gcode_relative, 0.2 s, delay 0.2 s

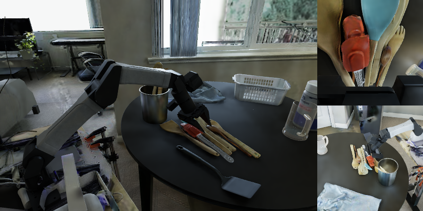R 569 -210 74, 41 -31 -86, 88 -10 46, 37. Camera 4 -559 498, 59 67 -45, 74 -67 -1

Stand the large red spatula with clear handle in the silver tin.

G91 G1 X-0.8 Y0.8 Z-4.1 A0.1 B0.5 C0.2 S39.7
